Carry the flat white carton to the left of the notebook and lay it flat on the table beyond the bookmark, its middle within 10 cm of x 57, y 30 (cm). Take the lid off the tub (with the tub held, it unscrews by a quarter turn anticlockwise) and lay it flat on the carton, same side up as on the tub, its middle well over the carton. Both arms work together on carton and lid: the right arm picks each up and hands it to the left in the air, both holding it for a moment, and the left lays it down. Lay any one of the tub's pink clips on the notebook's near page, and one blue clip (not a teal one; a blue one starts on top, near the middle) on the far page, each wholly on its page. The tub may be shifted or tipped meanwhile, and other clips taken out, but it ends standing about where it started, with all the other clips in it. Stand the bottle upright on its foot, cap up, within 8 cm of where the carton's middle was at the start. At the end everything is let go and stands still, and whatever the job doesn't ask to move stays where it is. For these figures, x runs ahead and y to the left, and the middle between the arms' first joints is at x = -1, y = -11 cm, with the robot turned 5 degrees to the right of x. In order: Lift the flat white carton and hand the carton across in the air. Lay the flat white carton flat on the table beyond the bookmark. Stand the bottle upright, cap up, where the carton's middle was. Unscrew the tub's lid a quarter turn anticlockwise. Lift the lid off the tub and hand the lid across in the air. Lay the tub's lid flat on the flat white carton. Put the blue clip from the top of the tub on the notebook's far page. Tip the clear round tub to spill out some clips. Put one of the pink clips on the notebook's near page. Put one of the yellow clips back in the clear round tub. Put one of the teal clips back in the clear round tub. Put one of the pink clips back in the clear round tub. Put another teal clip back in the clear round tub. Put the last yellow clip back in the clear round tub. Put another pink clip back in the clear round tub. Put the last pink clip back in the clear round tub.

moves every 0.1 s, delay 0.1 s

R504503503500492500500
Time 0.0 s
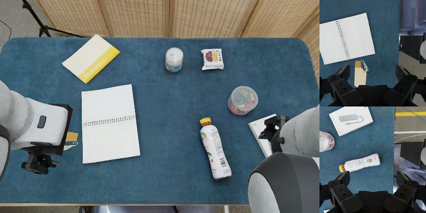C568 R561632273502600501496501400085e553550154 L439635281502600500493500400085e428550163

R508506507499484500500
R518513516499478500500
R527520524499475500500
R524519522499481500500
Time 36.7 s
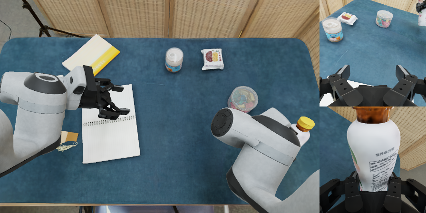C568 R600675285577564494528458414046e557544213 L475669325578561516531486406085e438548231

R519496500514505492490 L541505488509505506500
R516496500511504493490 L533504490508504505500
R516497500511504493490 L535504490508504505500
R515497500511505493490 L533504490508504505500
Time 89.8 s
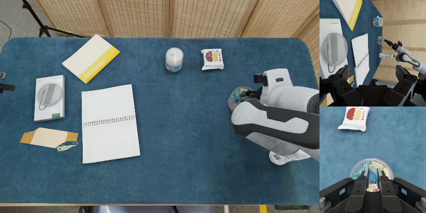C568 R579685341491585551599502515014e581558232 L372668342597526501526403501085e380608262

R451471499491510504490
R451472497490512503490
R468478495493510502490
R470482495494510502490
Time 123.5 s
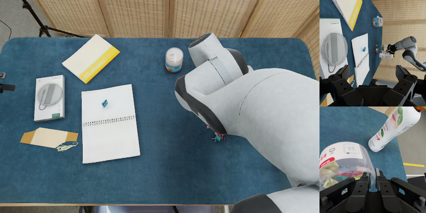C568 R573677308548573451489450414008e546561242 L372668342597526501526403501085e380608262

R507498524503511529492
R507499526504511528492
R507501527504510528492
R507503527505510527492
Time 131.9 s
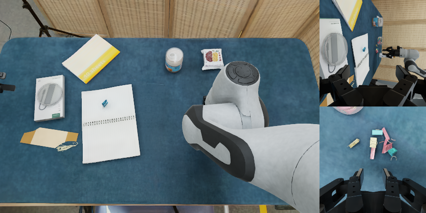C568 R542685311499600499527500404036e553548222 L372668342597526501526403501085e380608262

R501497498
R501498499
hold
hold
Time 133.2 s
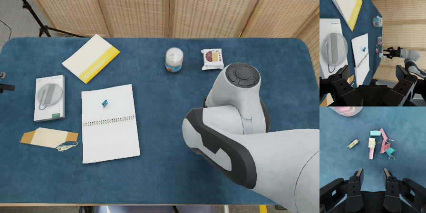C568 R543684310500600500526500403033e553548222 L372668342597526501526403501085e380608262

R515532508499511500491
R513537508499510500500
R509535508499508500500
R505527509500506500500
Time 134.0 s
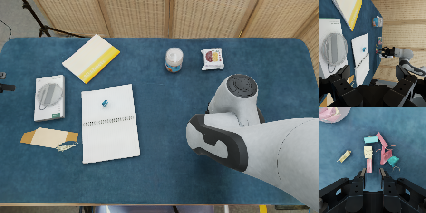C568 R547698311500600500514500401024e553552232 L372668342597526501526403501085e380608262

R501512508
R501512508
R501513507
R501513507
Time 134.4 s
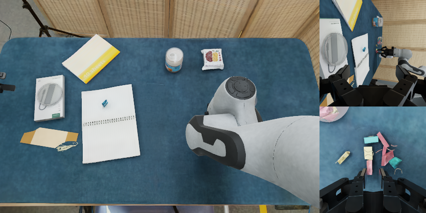C568 R547701311500600500514500401024e553553233 L372668342597526501526403501085e380608262

R501514507
R501514506
R501513506
R501513505
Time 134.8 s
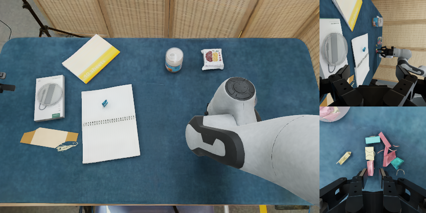C568 R547701312500600501514501401024e553554234 L372668342597526501526403501085e380608262

R501513504
R501512503
R501512502
R501511501
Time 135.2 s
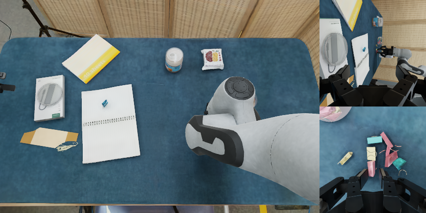C568 R547702313500600501514501401024e553555235 L372668342597526501526403501085e380608262

R501509500
R501504501
R501498503
R500497503
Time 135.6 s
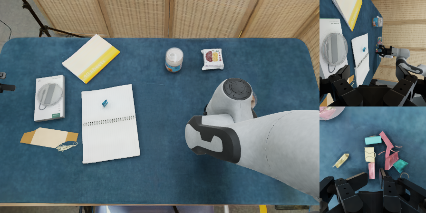C568 R547705312500600499513500401024e553556238 L372668342597526501526403501085e380608262

R500497503
R500497503
R500497503
R500497503
R500497502
R500497500
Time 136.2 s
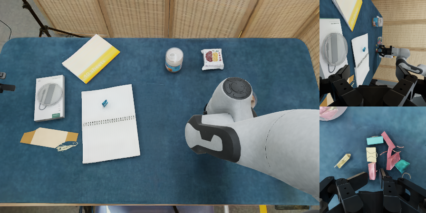C568 R547705313500600500513500401024e553556238 L372668342597526501526403501085e380608262

R501497499
R501498498
R501498497
R501498497
R501490497
R501482497
R501478500500500500511
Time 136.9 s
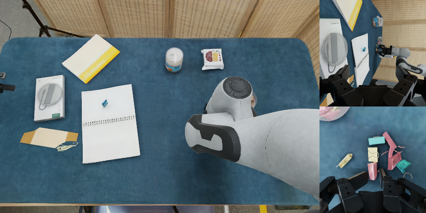C568 R547704314500600501513501401024e553556237 L372668342597526501526403501085e380608262

R501475502499500500511
R501480500498500500508
R501485499
R500493498
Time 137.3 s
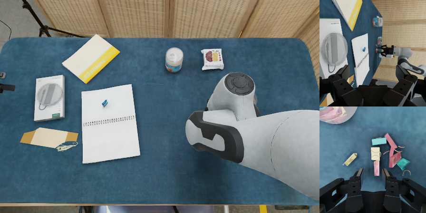C568 R547700315500600501513501401035e553555235 L372668342597526501526403501085e380608262

R500500497
R500504497
R500507497
R500508497
R500509498
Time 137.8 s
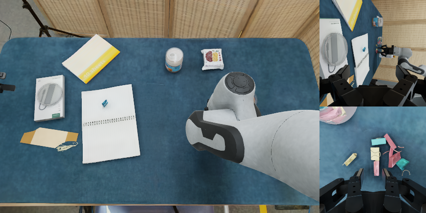C568 R547701314500600500513500401035e553555236 L372668342597526501526403501085e380608262

R500510500
R500509502
R499507503
R499504504
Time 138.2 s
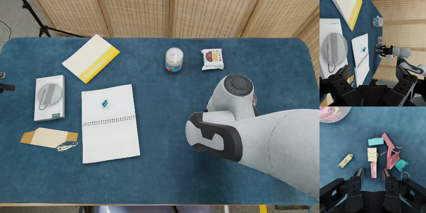C568 R547704313500600499513499401035e553556237 L372668342597526501526403501085e380608262

R499502504
R499500505
R499500505
R499500505
R499500504
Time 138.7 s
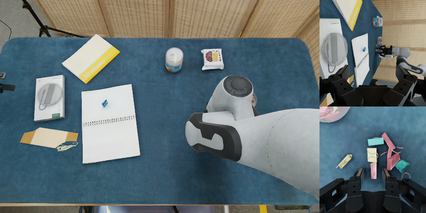C568 R547704313500600499513499401035e553556237 L372668342597526501526403501085e380608262

R499501503
hold
hold
hold
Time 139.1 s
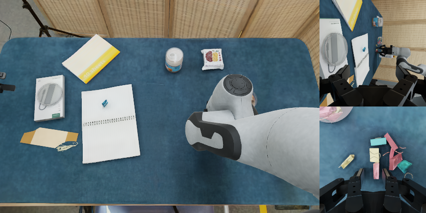C568 R547704314500600500513500401035e553556238 L372668342597526501526403501085e380608262

hold
hold
hold
R500499499500500500465
R500499499500500500465
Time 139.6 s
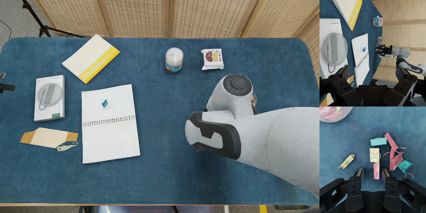C568 R547704314500600500513500401032e553557238 L372668342597526501526403501085e380608262

R500499499500500500468
R500499499500500500477
R500499499500500500481
R500499499500500500481
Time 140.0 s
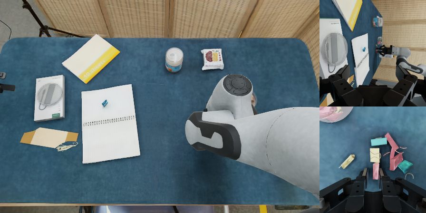C568 R547704314500600500513500401019e553556237 L372668342597526501526403501085e380608262

R500499499500500500481
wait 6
R500487499
R500475499
R483461496500501500490
R467451492499503500490
R454456488499504500490
R448465484499505500490
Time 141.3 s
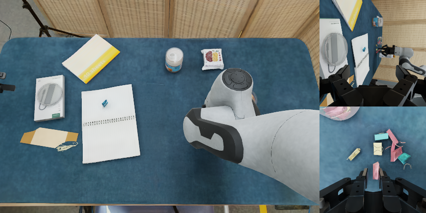C568 R541694316499600501512501401019e552553232 L372668342597526501526403501085e380608262

R447476482499506500490
R463487483498505499490
R466492484498505499490
R465494485498505499490
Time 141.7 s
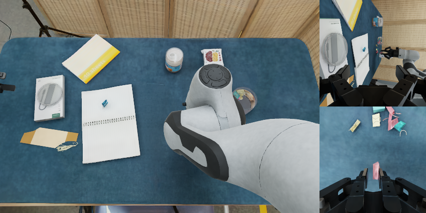C568 R527688313499600502508502400019e549550227 L372668342597526501526403501085e380608262

R459493486498505499490
R466494488498504499490
R463493489498504499490
R462493490498504499490
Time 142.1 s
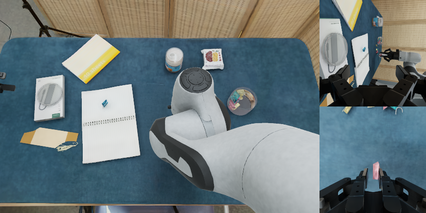C568 R516688310499600502505502400019e546550226 L372668342597526501526403501085e380608262

R457493491498505499490
R465494493498504499490
R462496493498504499490
R460498494498504498490
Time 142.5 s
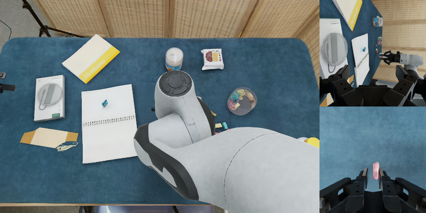C568 R505686308498600502502502400019e543550225 L372668342597526501526403501085e380608262

R455500494498505498490
R463502495498504499490
R460505495497504499490
R459506496497504499490
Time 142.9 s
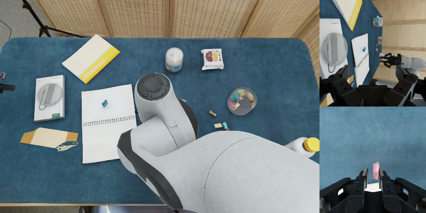C568 R494685305498600502500502400019e540551225 L372668342597526501526403501085e380608262

R454507496497505498490
R462507497498504498490
R459508496498504498490
R458509496498504498490
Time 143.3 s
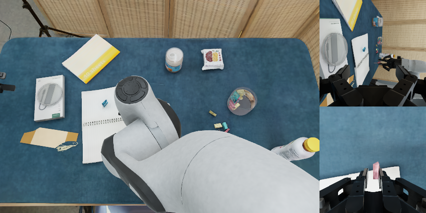C568 R482686304499600502497502400019e537552227 L372668342597526501526403501085e380608262

R453510496498505498490
R462509497498504499490
R460511497497505499490
R459513496497505498490
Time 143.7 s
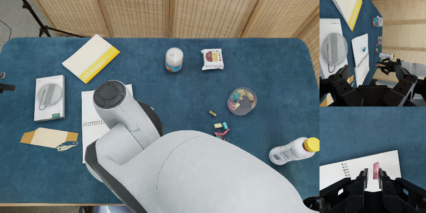C568 R471687302498600502494502400019e532555229 L372668342597526501526403501085e380608262

R457514497498506498490
R456517496498505498490
R461519496498505498490
R468519497498504498490
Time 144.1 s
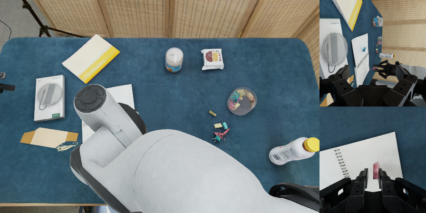C568 R460690300498600501490501401019e527558232 L372668342597526501526403501085e380608262

R477516500498503498490
R485516502498503498490
R490516503499502497490
R493516502499502497490
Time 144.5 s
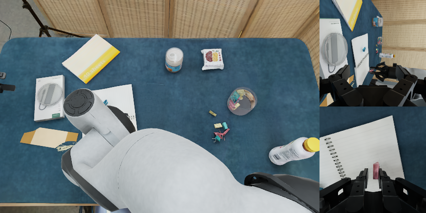C568 R455694299498600501488500401019e524562234 L372668342597526501526403501085e380608262

R494516501
R495513501
R495513502
R496513503
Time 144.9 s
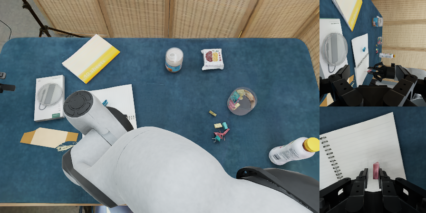C568 R454697299499600500488500401019e523563236 L372668342597526501526403501085e380608262

R496514503
R496512503
R495510503
R495508504
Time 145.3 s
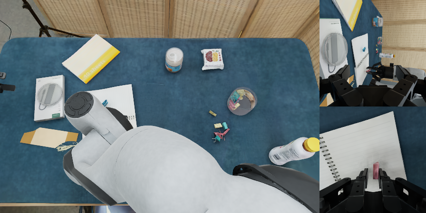C568 R454699299499600499488499401019e522564237 L372668342597526501526403501085e380608262

R495506504
R495505504
R496505504
R496505503
